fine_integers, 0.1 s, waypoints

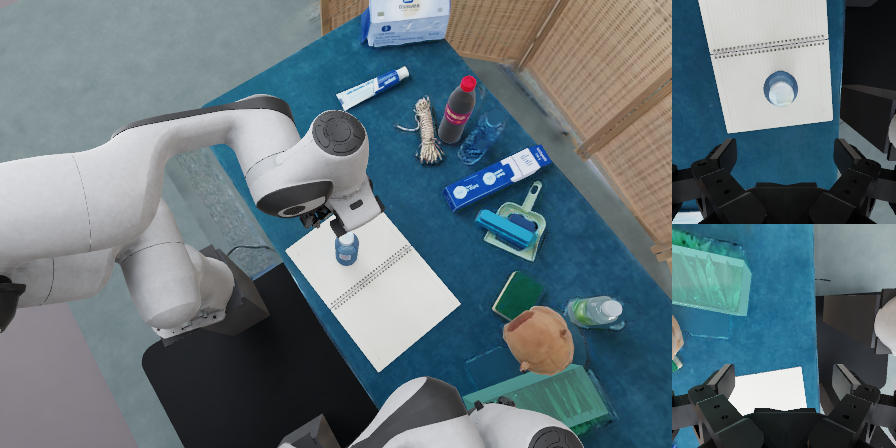R 320 -253 291, -4 1 -100, -100 1 4, 85. L 331 184 257, -1 0 -100, -100 -1 1, 85. Camera 189 -61 1130, 14 25 -96, 87 -50 0
32033,-25301,29117,21934,-22224,-555,8493,33076,18402,25706,22305,-22010,-101,8488

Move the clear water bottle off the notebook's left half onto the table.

32033,-25301,29117,21934,-22224,-555,8493,33293,15822,23874,22347,-21962,-68,8488
